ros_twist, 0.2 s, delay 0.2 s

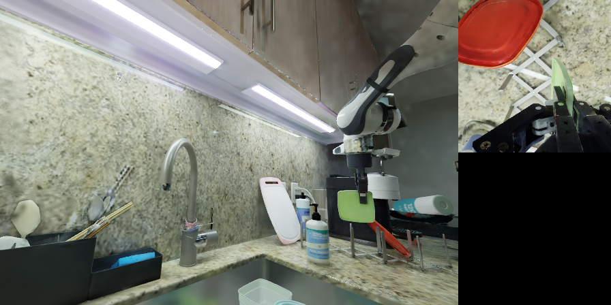R 510 -363 198, 0 -9 -100, -20 98 -8, 5. Camera 409 455 230, 67 -72 18, -74 -67 4

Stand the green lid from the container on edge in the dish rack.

twist: {linear: {x: 0.005, y: -0.002, z: -0.112}, angular: {x: 0.02, y: -0.07, z: -0.01}}
gripper: {position: 0.000}
